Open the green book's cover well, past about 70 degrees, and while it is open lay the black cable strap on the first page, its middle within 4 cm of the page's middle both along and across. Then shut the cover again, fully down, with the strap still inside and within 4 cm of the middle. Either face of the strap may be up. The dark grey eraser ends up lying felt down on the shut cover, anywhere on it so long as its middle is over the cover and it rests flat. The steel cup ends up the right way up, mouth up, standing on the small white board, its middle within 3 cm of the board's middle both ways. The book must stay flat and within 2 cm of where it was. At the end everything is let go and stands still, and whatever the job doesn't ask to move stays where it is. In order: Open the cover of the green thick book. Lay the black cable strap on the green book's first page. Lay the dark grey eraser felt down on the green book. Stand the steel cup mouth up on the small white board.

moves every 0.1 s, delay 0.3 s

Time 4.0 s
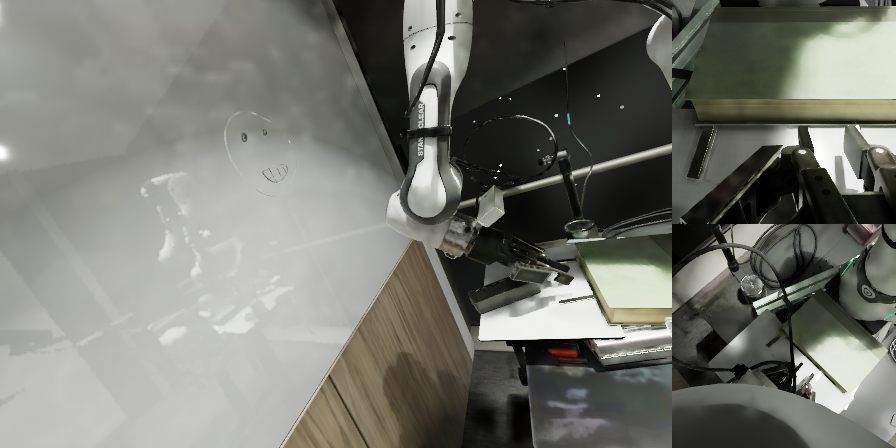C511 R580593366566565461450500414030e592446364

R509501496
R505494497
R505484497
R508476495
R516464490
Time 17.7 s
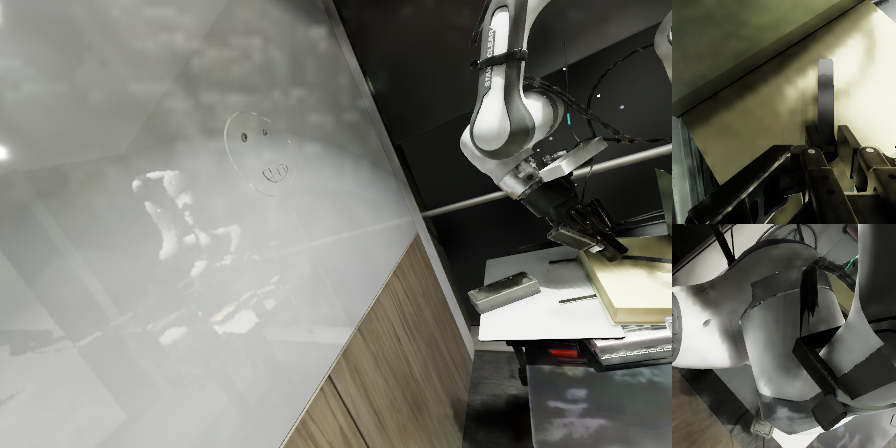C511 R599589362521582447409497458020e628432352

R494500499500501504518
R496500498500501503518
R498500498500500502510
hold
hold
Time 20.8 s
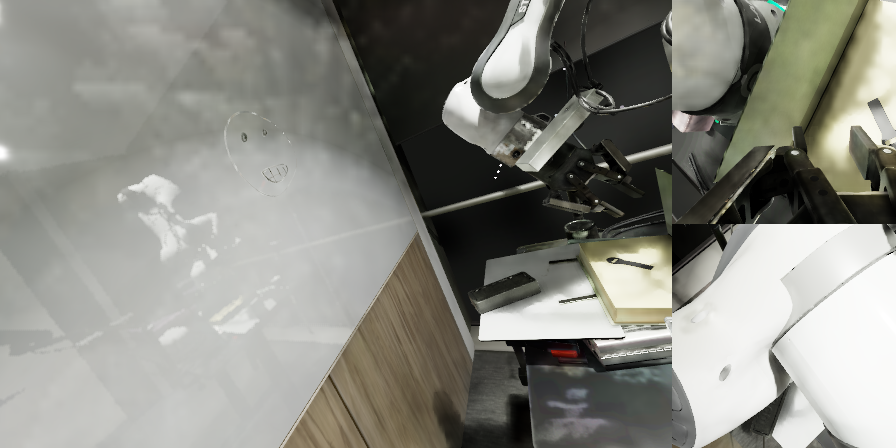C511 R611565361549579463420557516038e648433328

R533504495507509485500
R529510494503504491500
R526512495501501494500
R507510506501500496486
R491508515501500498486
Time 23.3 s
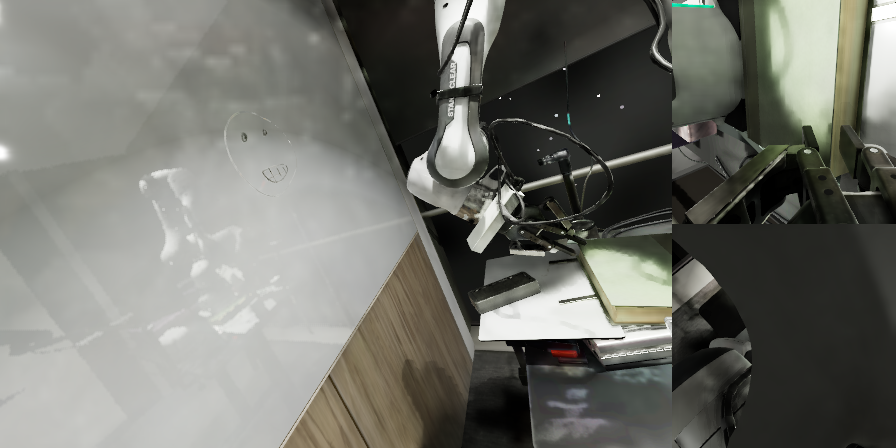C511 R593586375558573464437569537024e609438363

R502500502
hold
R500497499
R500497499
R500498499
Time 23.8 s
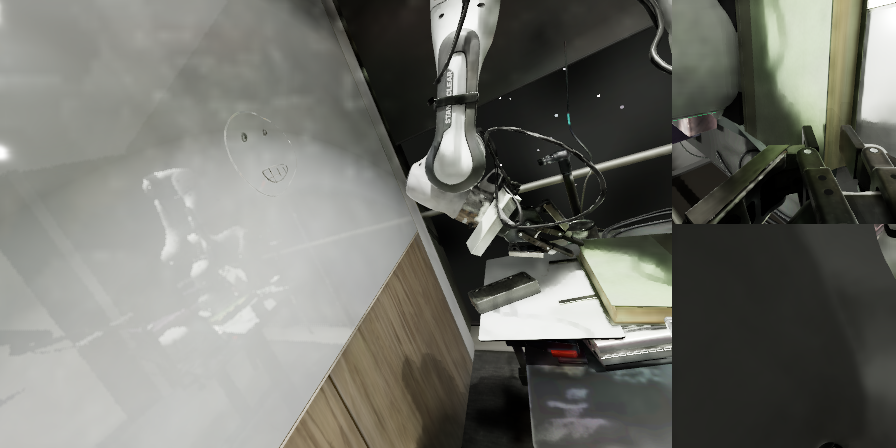C511 R593587377561570463439571536024e608439365

R500498499
R500498499
R500498499
hold
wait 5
R502500499
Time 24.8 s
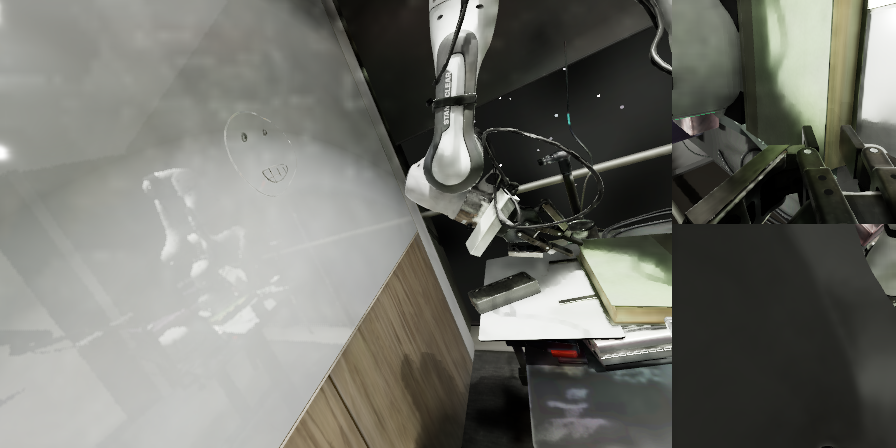C511 R593587377561570463439571536024e607439365

R502501498
R502501498
hold
hold
R491496501495493502540
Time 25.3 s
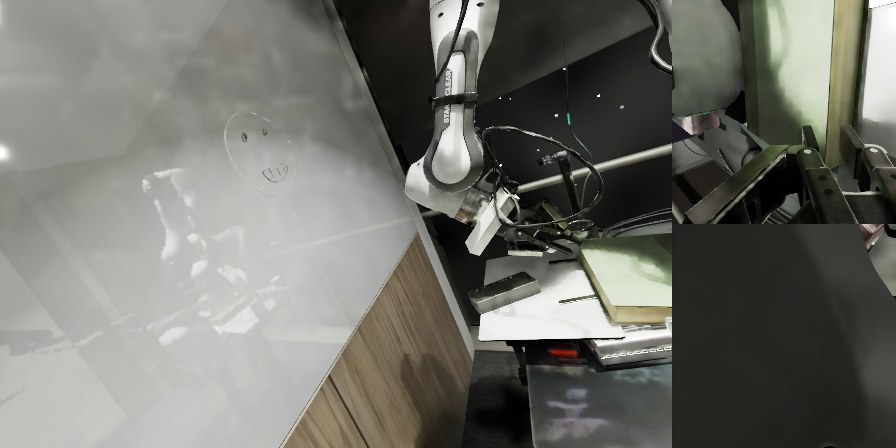C511 R593587377561570463439571536024e608439365

R481492502490487504540
R465483505480475507540
R452476508473466509535
R443477510467460510527
R439481510465457510518
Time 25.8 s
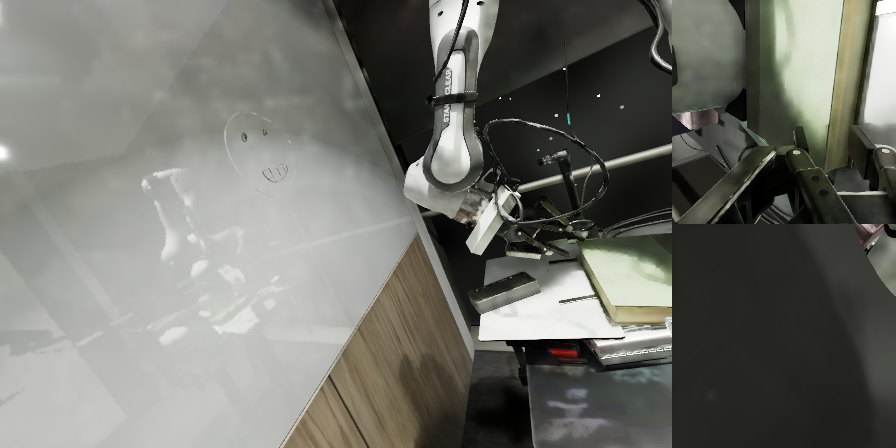C511 R591585377562570465434571524045e607439364

R440492510463456509509
R442501511463455509500
R444512511462455508500
R445518511462455508500
R446524511462455508500
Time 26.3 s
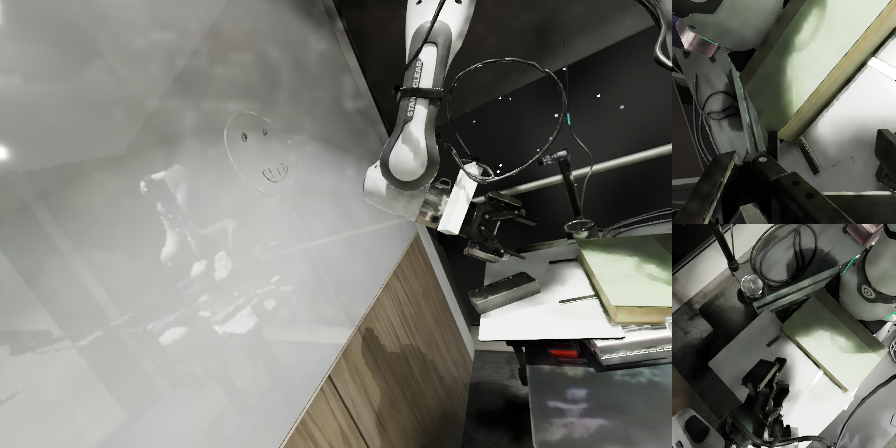C511 R571575379569568474429558460072e601442365

R446528511462456508500
R450529510465459507500
R454528509468463506500
R463524507475472504500
R472520506481480503500
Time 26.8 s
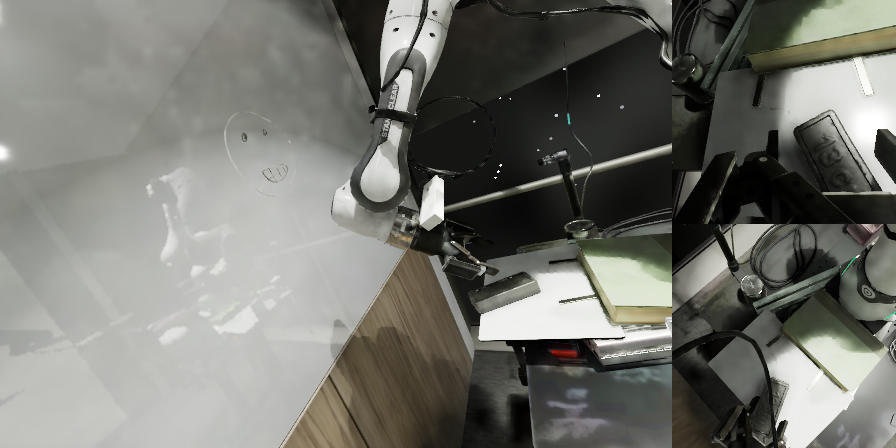C511 R553580382572568487467518407072e590451371

R481515505488488501500
R488511504492493500500
R492508503495496499500
R494508502496498499500
R494508502497498499500
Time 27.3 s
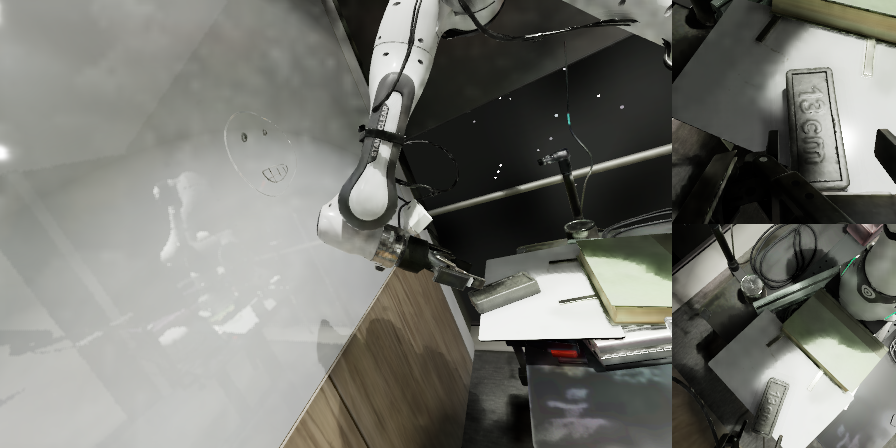C511 R546584383572569491487500401072e585456375

R494508502497499499500
R495508502
R496506501
R498504501
hold
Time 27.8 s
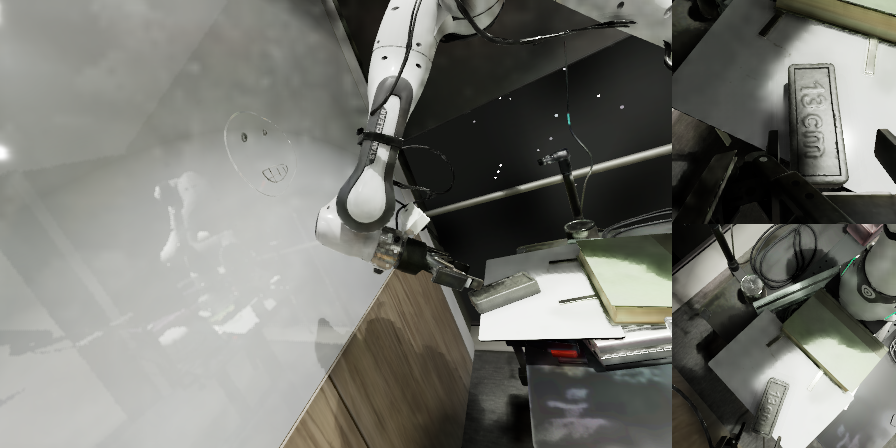C511 R545585383572569490488498401072e584458376

hold
R501497500
R501497500
R501498500
R502498500
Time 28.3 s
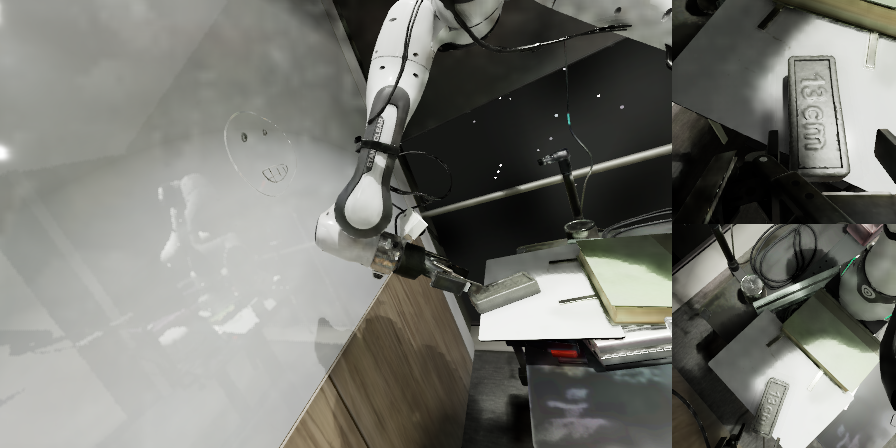C511 R544586383573568489488497401072e583460377

R502498500
R502498500
R502498500
R502498500
R502498500
R502498500
R502499499
R502500499
R502501499
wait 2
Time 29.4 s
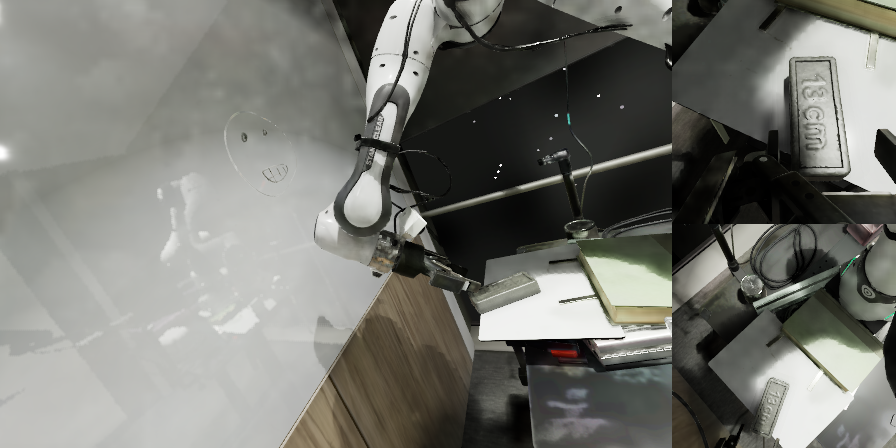C511 R544585383573568490488498401072e583459377

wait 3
R505506499
R511512498
R518519498
R523526498
R525529498
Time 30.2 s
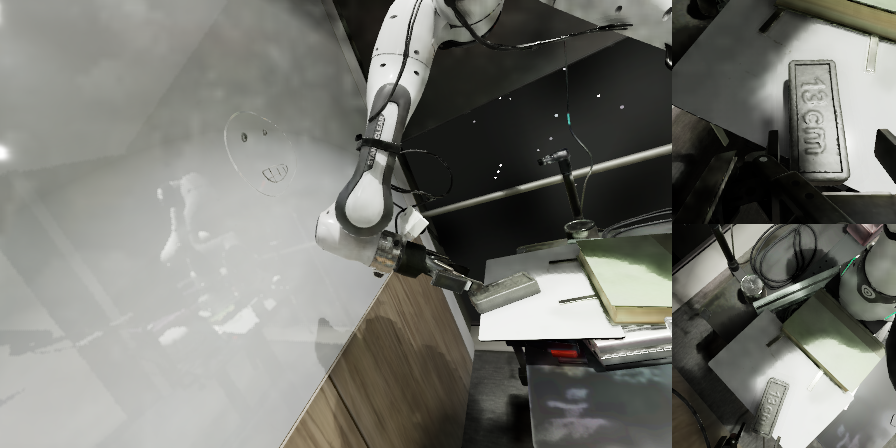C511 R545586383573567490489497401072e583459377

R527529498
R522525499
R517520500
R509513500
R503508501502501502500
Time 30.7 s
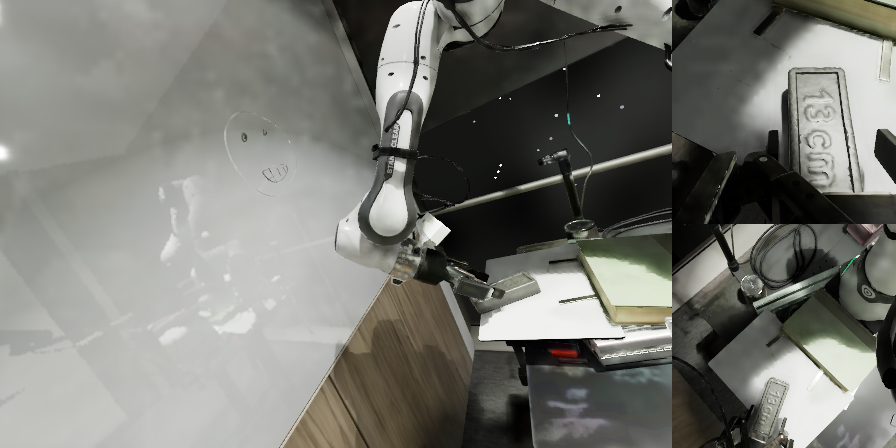C511 R555595381574567489489496401072e584459377

R499505501502501502500
R497504502503501502500
R497504502503501502460
R497504502502501502460
R498503501502501501460
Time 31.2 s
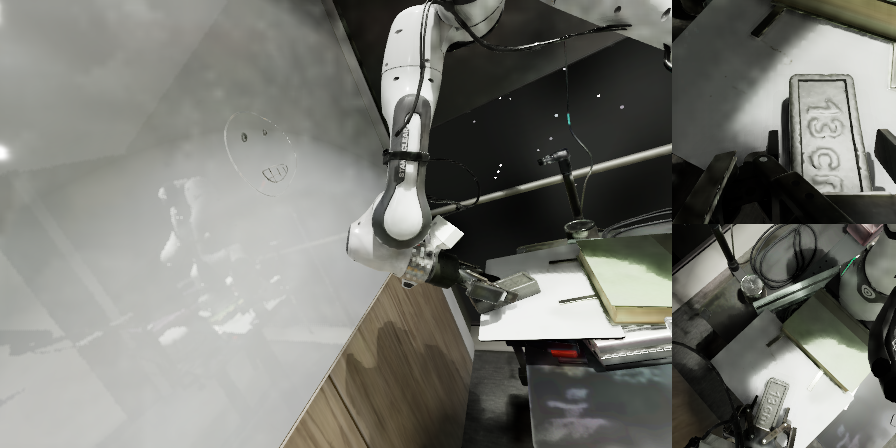C511 R557597381574567489489496401072e584459378

R499502501501501501460
R500501500501500501460
R500501500500500500460
R500501500500500500460
hold
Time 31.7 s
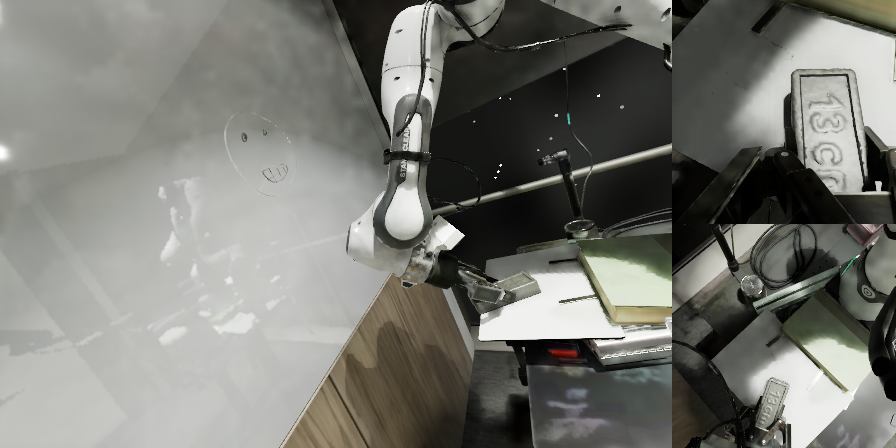C511 R557598382573568490488498401049e585459378

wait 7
R500489499
R501477498
R508455495500504501490
R515435492500508501490
R537439481500525502490
R556451473500538504490
R572470467500549506490
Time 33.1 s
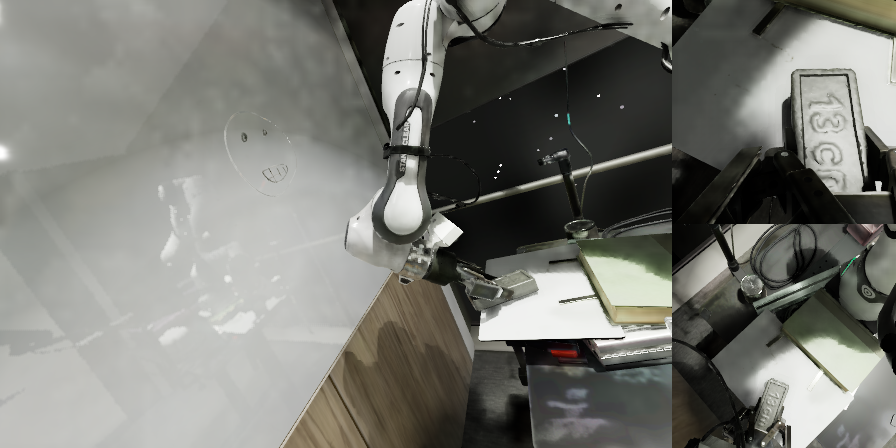C511 R557590381571569487483498401049e591453375

R577485466501554507490
R577492465503557508490
R574494464504557509490
R566495465505553508490
R559496468505548509490
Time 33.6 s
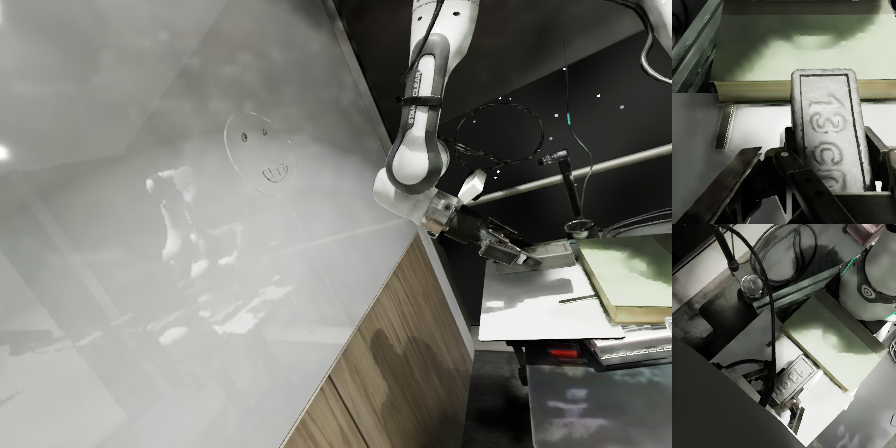C511 R578582372551571452435495424049e608440366

R542504475505533508490
R527512481504521507490
R510513489503510505490
R499512494502505504490
R493506499500502504490
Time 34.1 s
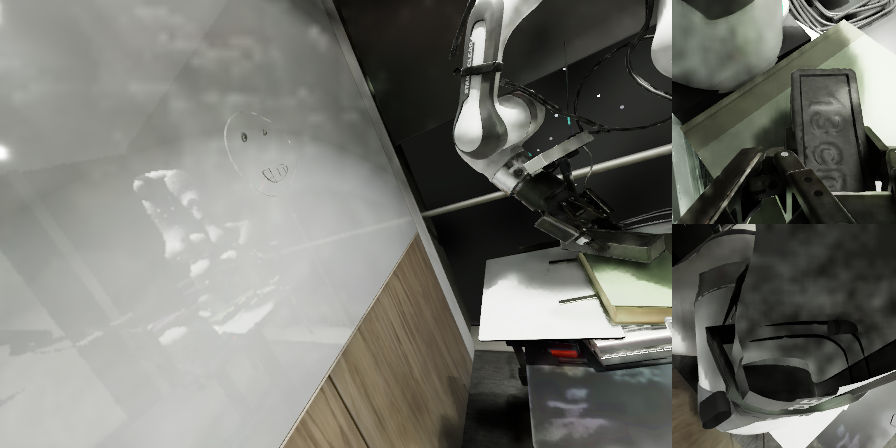C511 R602585361515576437405494470049e624432352

R491502501499501504490
R490501501499501504490
R490500501499501504490
R490500500498501504523
R491500500498501504523
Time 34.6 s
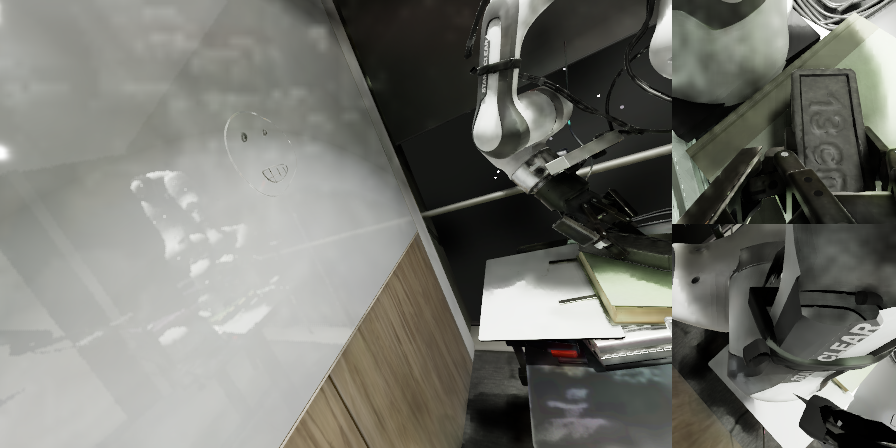C511 R603588360513577438404494472049e626432350

R492500500498500503523
R494500501499500502516
R495499502499500501507
R496499502
R498499501
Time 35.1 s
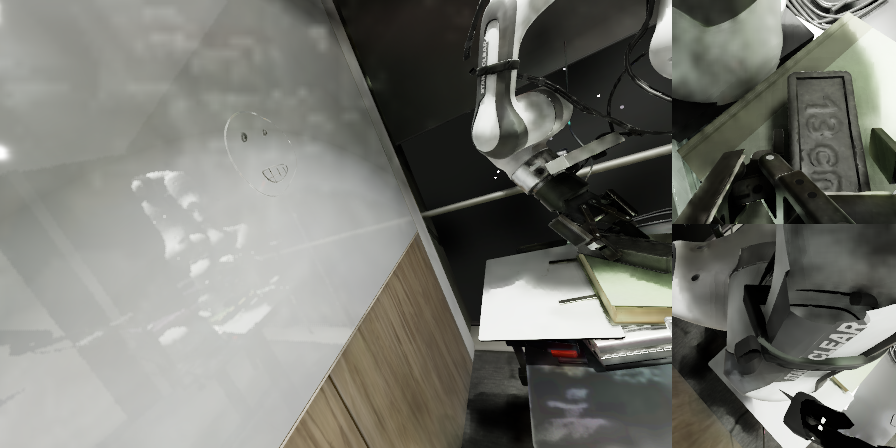C511 R602588360510577437404491473073e626432351

hold
hold
hold
hold
hold
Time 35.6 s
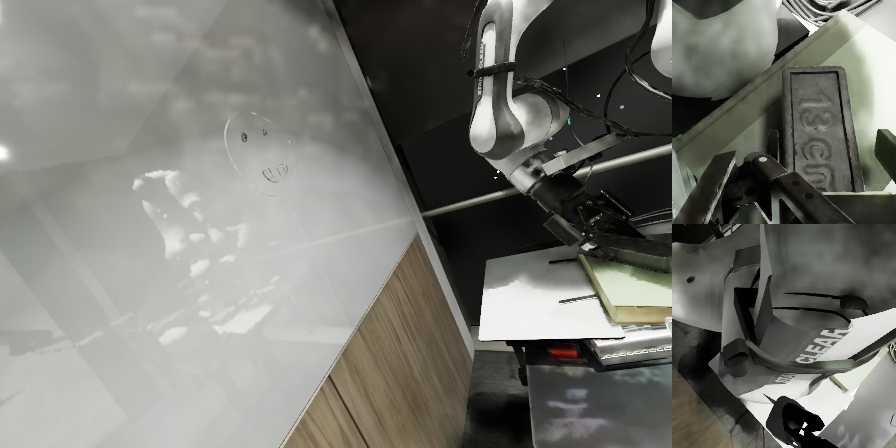C511 R601588360510577437404490473072e625432351

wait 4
R500486504
R499474508
R502461529497498498500
R508452548495496495500
R517462572489493490500
R524476587484491487500
R527493595479490484500
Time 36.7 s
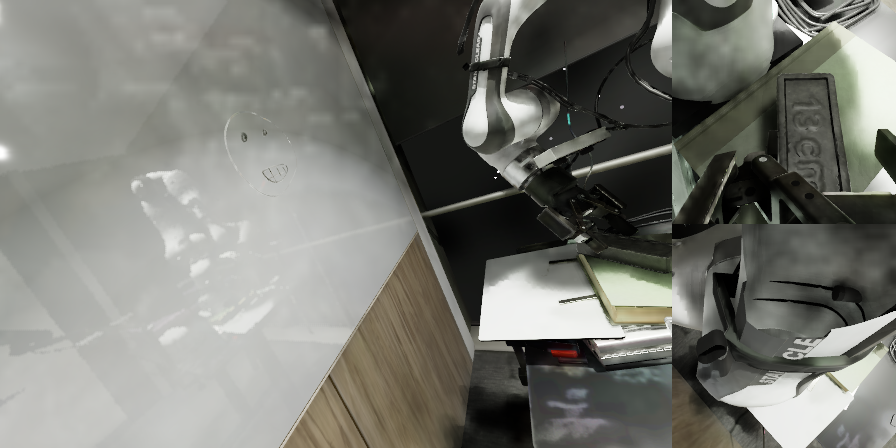C511 R600580364511574434405489471072e626433353

R527507598475489482500
R527526594474490483500
R526540589475490485500
R524552574480492488500
R522557560485493491500
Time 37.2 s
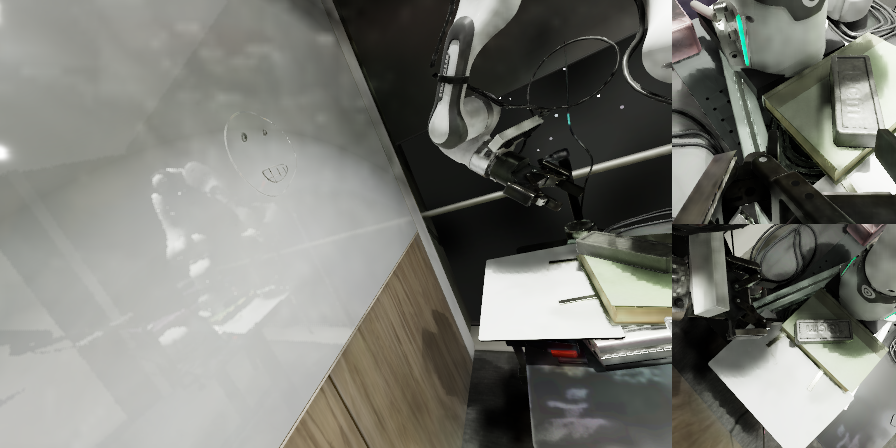C511 R610572398532555422408498461072e620444378

R517547543490495494500
R512533531493496496500
R507517521496497498500
R504505515498497499500
R503499511
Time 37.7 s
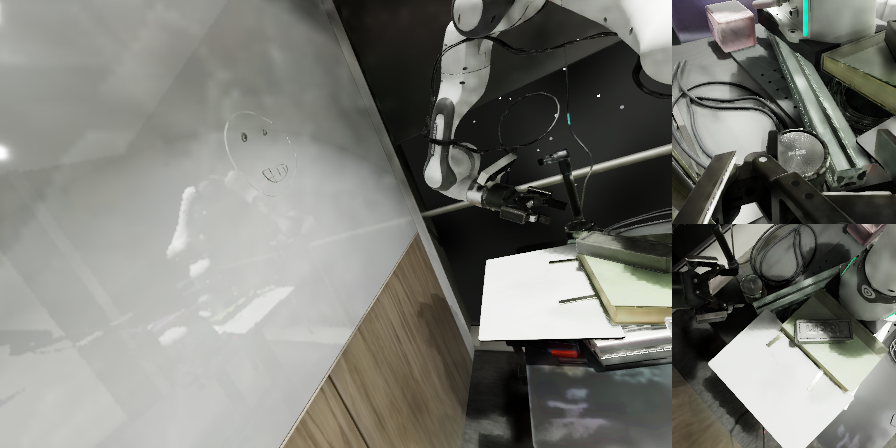C511 R616589414541538417410500456072e612464403

R503497508
R504498506
R504499505
R503500503
R501500502
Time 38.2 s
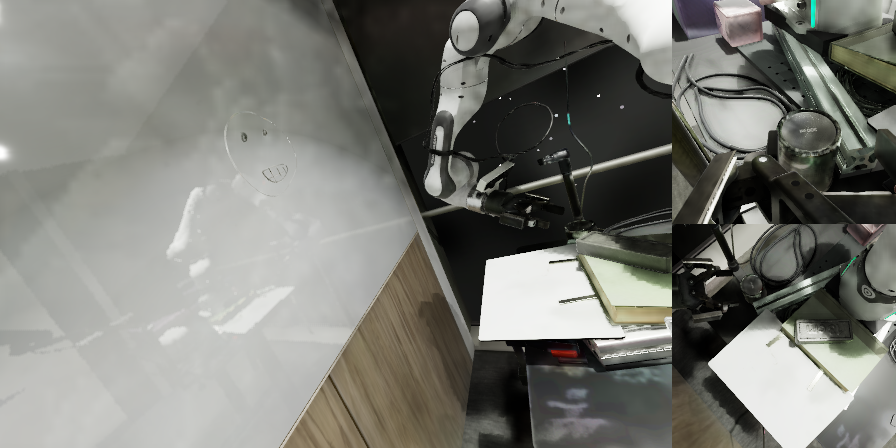C511 R617590417542537417411500455072e611469406

hold
hold
hold
hold
hold
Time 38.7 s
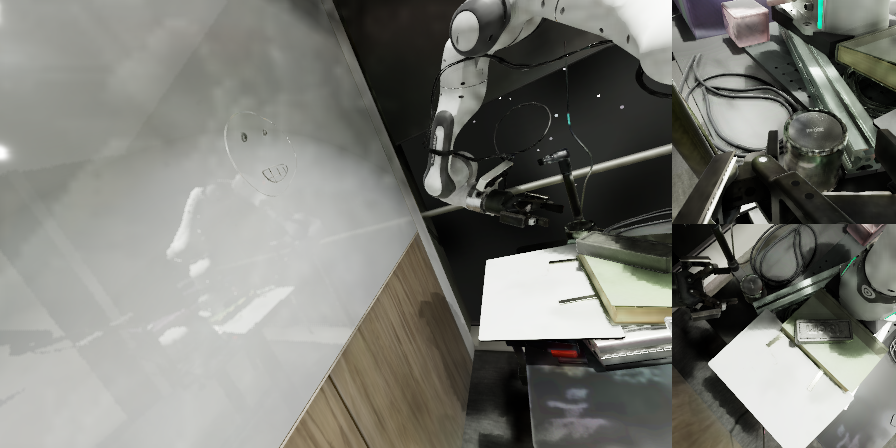C511 R617589418543537418411500454072e612469406

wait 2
R505507492500498500508
R509514485500496500508
R513520478500495500505
R515524474501494501500
R514523475502495501500
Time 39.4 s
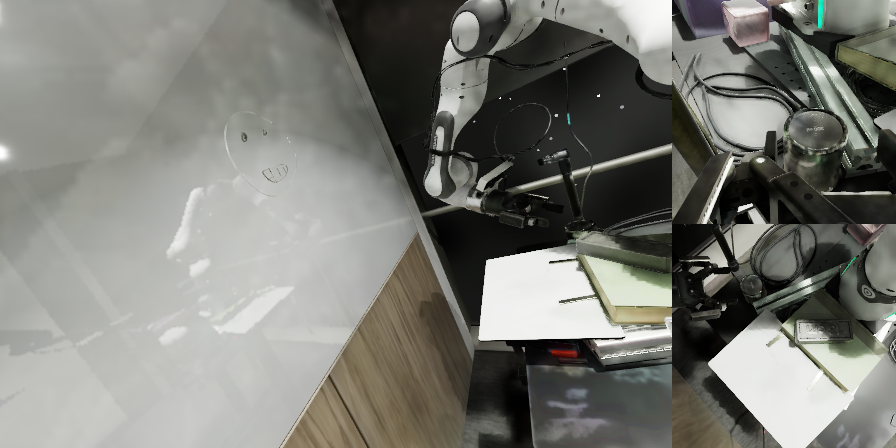C511 R618591417544536418412500452080e612470407

R513519477502496501500
R510515480503498501500
R509513483503499501500
R507509488503499501500
R505507492504499501500
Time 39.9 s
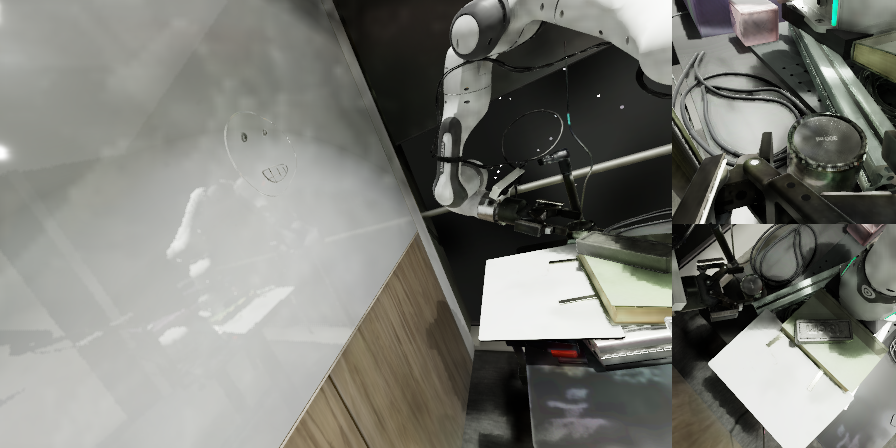C511 R622596410548534419414499449080e612471407

R504505495504500501500
R503504496504500501500
R503503496504500501460
R503503496504500501460
R503501496503500501460
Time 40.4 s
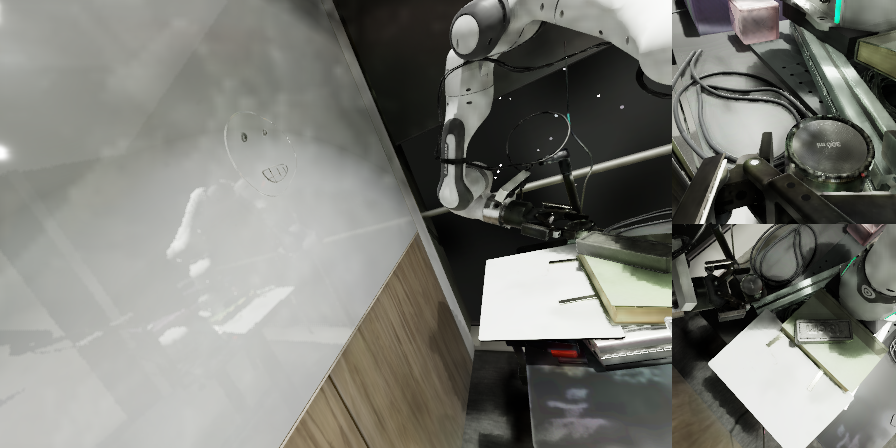C511 R623598408548534419414499448080e612470407

R502499498502500500460
R501499499502500500460
R500499500501500500460
R499499500501500500460
hold
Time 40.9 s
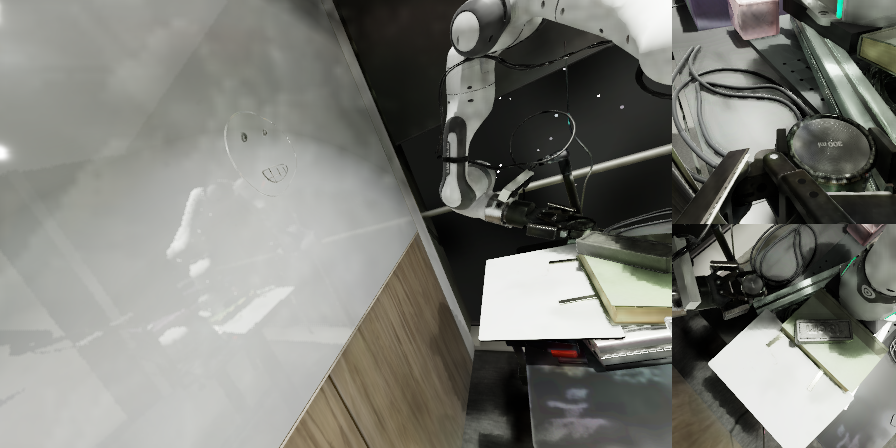C511 R624599407548537420414499448061e612469407

hold
hold
hold
hold
hold
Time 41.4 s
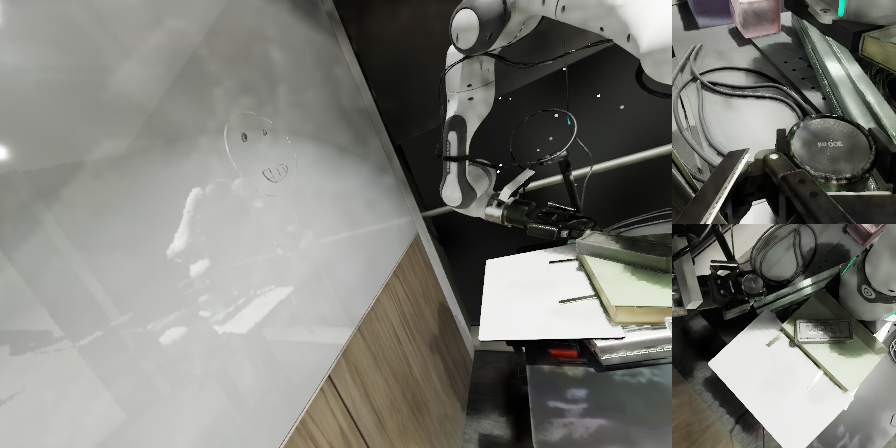C511 R624599407548538421415500448061e611468406

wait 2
R495498506
R491495511
R487496516
R485497519
R485499517
R487501514497500499490
R490503509496500499490
R494504504495500498490
R496504501495501498490
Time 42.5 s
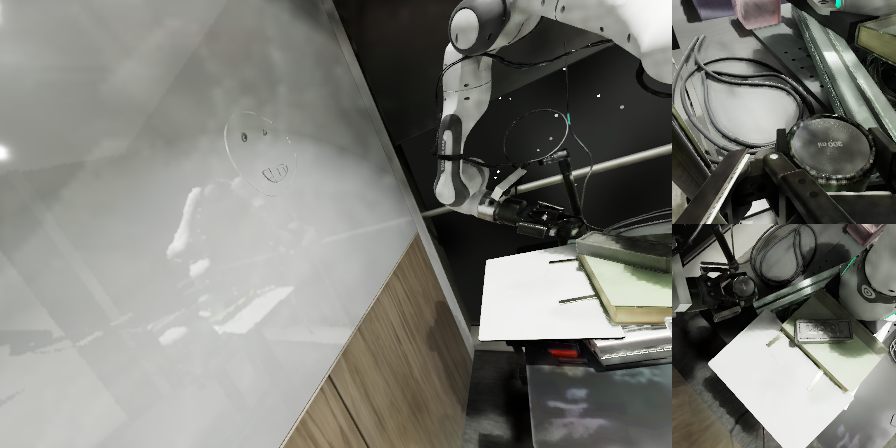C511 R621598413548541422415501448061e611469406

R497503500495501499490
R497502501496501499517
R497501501496501499517
R497501501497501499517
R498502501498501500511
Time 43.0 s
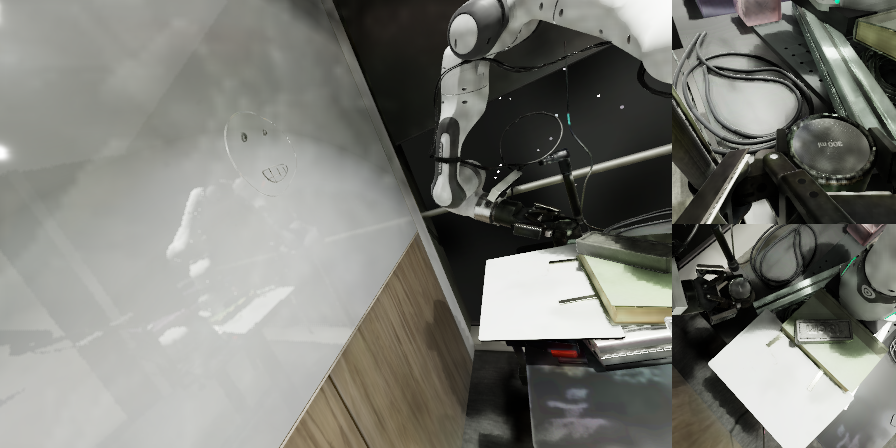C511 R620599413548540422415501447061e610470407

R498503500
R499502500
hold
hold
hold
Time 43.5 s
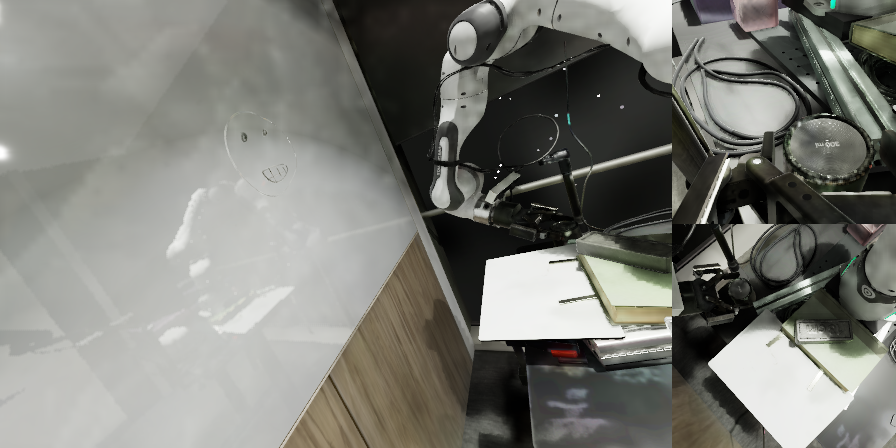C511 R619599414548537420414500448078e609473408

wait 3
R501503499494498497500
R502507499489497493500
R502514499483495489500
R503523501478493486500
R504526503480492486500
R504526505484492488500
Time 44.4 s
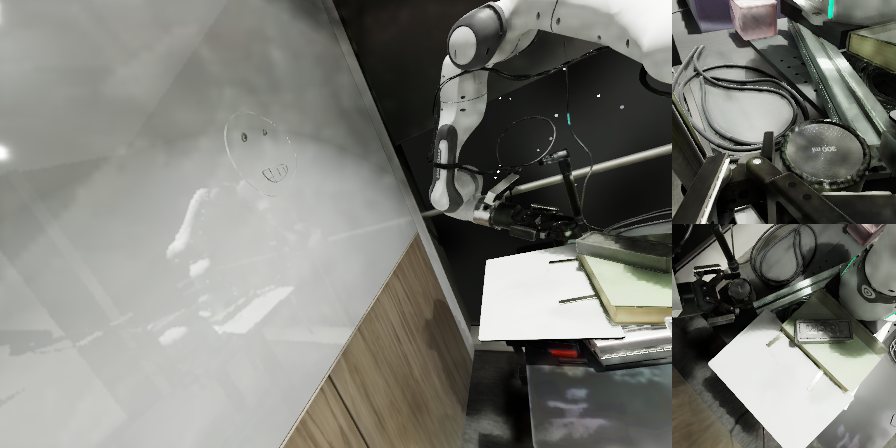C511 R619598412550526417415499448078e607481411

R504519508491493492500
R504511510496495495500
R505504511499496497500
R505500511500496497500
R506499509500496498460
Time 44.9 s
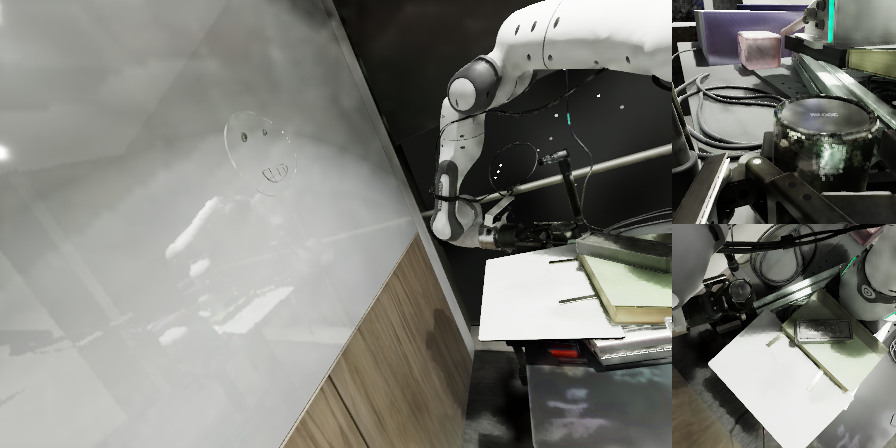C511 R619605410555507417417498445078e603496415

R506500507500496498460
R506502504500497498460
R504502502500497498460
R502502501500498499460
R501503500500499499460
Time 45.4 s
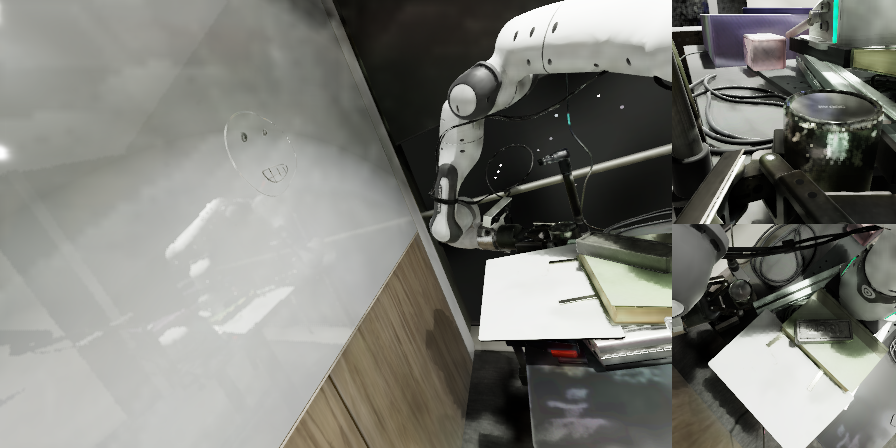C511 R619604413556506418417499444062e602498415

R501503500500500500460
R501503500
R501503500
R501503500
R500503500
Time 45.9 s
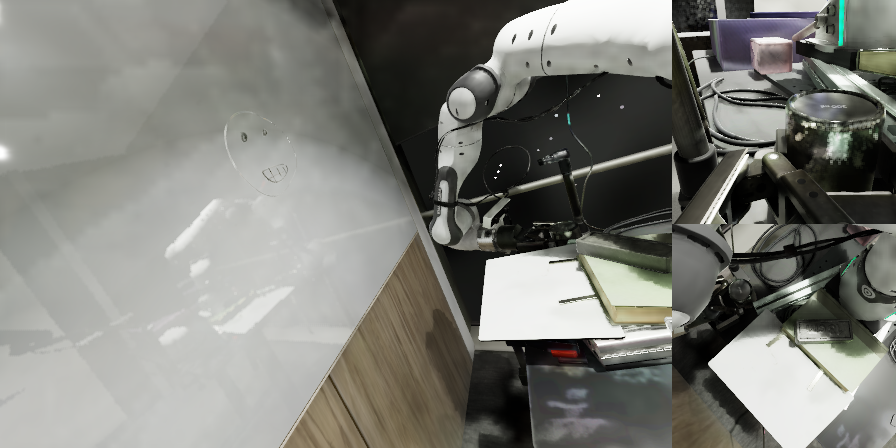C511 R620604413558505419419500442062e600498414

R500503500
R500503500
R500503500
R500503500
R500503500
R500503500
R500503500
R500503500
R500490500
R500477500
R493458496511500486490
R486440493520500473490
R476432486530499459490
R467432478536498453490
R461439471539497449490
R459446466540497448490
R459454463542497448490
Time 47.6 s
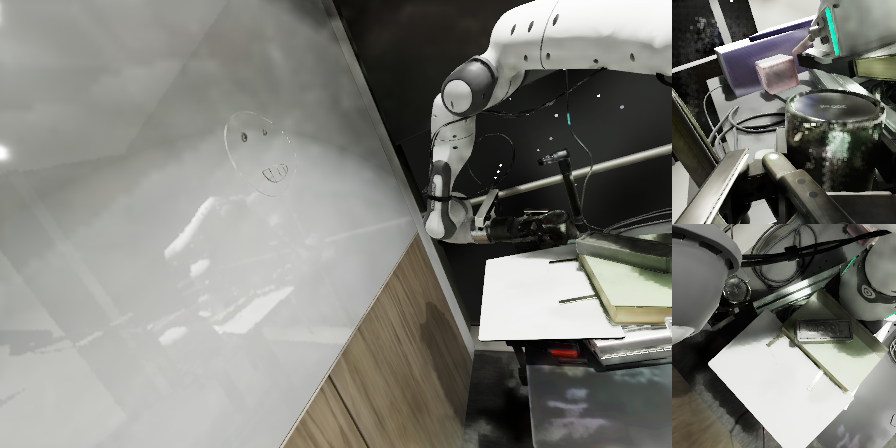C511 R616592415561505421426539445062e595492409

R460460463543497449490
R461465463544497450490
R462469462544497450490
R462474461546496451490
R463479461546496452490
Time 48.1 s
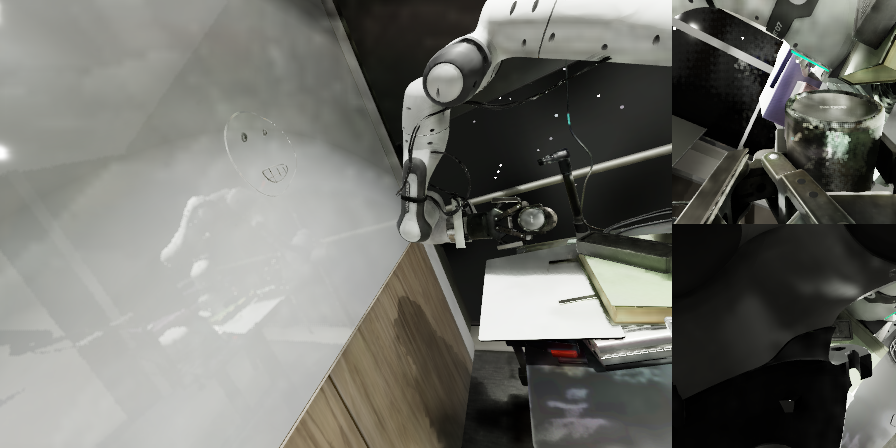C511 R600580406571504429475595480062e580484394

R464485461547495454490
R465491461548495454490
R466497462549494455490
R465502464549494455490
R467509467548494458490
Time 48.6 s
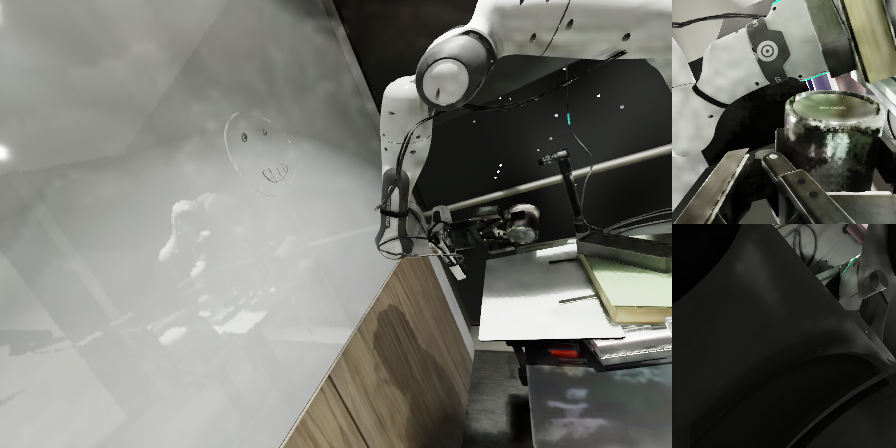C511 R586575394578501438531586540062e567485378

R469514469547494460490
R475520475539495467490
R479523479533497472490
R486526487521499482490e486550475
R491527492512502489490e490549481
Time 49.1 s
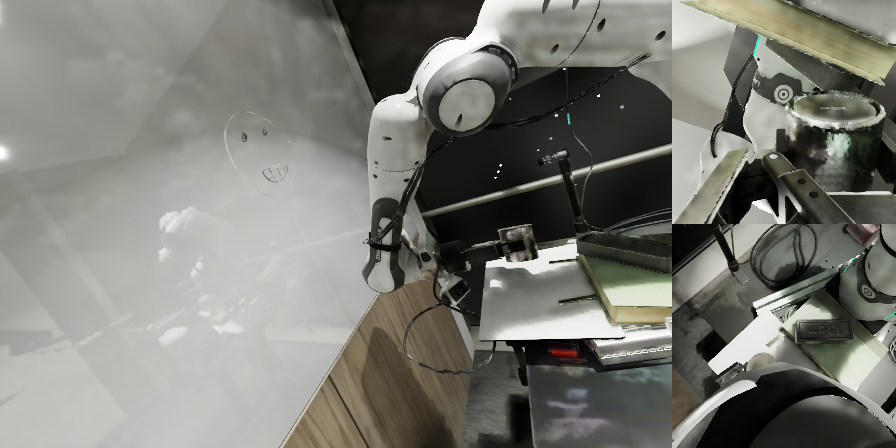C511 R574581382585496447552520583062e557496361

R494521496506503494490
R495515497502503496490
R495508497500503498490e498525492
R494504496499504499490e499520492
R494504496499504501490
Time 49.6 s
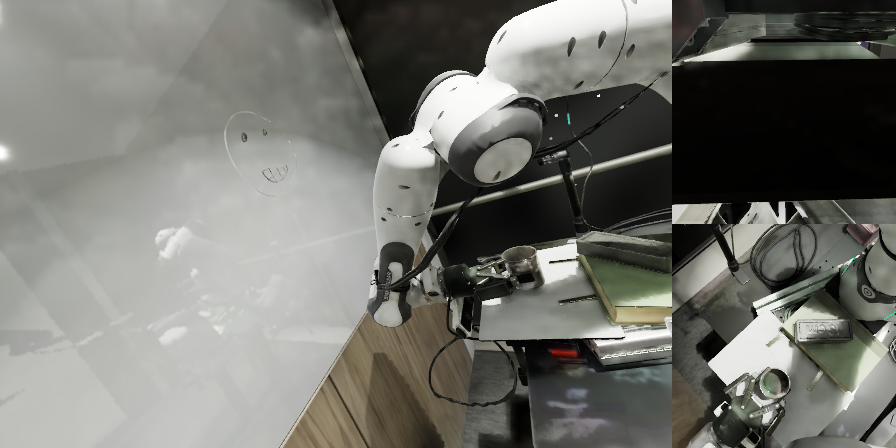C511 R573591380586494449551500586062e553509353

R495504496499503501490
R496504495499503502490
R497504495499503502490
R497504495499503503490
R497504495499504503490
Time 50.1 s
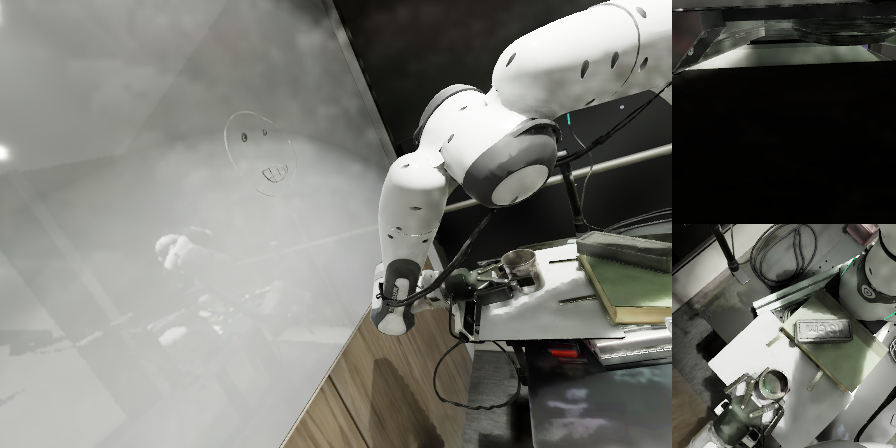C511 R572591380585491449551498586062e553514351

R497504495499503503490
R498504496499503502490
R498504496499502502490
R498504496499502502527
R498503496499502502527
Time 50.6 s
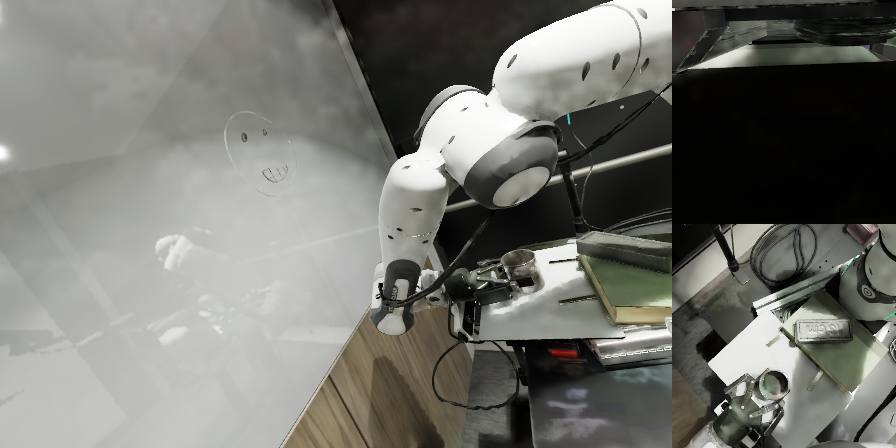C511 R572591380585492448552499585062e553515351

R498503496500502501527
R499502498500501501520
R500499499500501500511
hold
R500498500
